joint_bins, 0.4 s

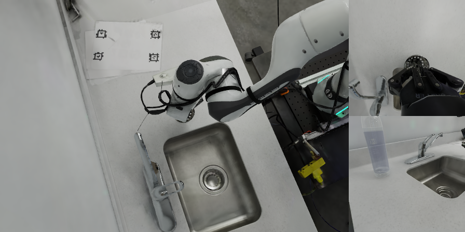R joints -15 17 4 -113 -2 131 -100, 602 -127 83, 2 -2 -100, -100 -1 -2, 13. Camera 762 191 1193, -11 -27 -96, -93 38 0

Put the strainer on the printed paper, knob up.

115 141 123 147 130 123 111 0
